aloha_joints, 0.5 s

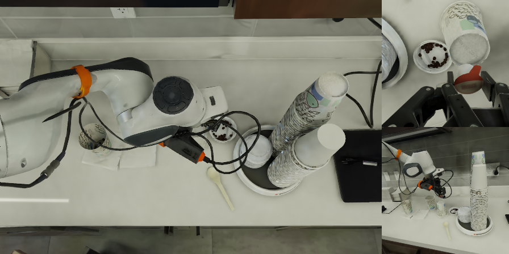R joints 57 41 -64 -119 63 145 -38, 640 -55 156, 31 -4 -95, 11 99 -1, 36. Camera 331 -176 953, 32 16 -93, 42 -91 -1
[0.999, 0.714, -1.111, -2.078, 1.107, 2.523, -0.669, 0.43]

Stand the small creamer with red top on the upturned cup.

[1.047, 0.668, -1.130, -2.137, 1.093, 2.540, -0.661, 0.42]
